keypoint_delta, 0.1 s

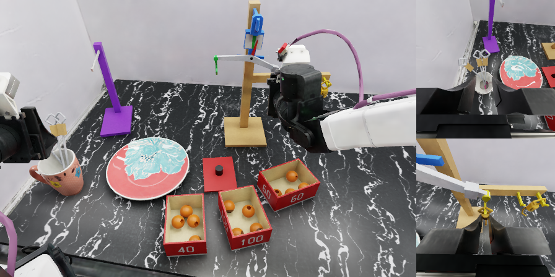R 168 391 569, 3 19 98, 100 -4 -3, 16. L -355 367 406, 3 33 94, 100 -1 -2, 41. Camera 552, -1 68 73, 100 2 0

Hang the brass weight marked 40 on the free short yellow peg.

R499480484513493501481495502 L502496500512498498503497503
